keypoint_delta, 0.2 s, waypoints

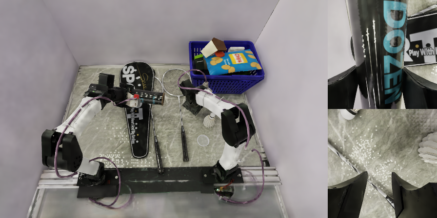R 180 876 530, 29 87 40, 74 6 -67, 42. L -164 760 548, 61 64 46, -11 65 -75, 65. Camera 949, 2 85 52, 100 -2 0

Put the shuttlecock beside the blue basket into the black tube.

R477495555568468515533481489 L500500500505473531495527469
